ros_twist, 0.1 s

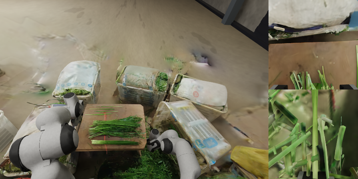R 557 -198 12, 5 2 -100, 35 -94 0, 5. L 520 461 556, -1 0 -100, 100 0 -1, 60. Camera -57 28 1495, 70 -1 -71, 1 -100 2

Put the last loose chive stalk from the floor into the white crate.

right_twist: {linear: {x: -0.002, y: 0.007, z: 0.001}, angular: {x: 0.00, y: 0.00, z: 0.00}}
right_gripper: {position: 0.006}
left_twist: {linear: {x: 0.000, y: 0.000, z: 0.000}, angular: {x: 0.00, y: 0.00, z: 0.00}}
left_gripper: {position: 0.060}
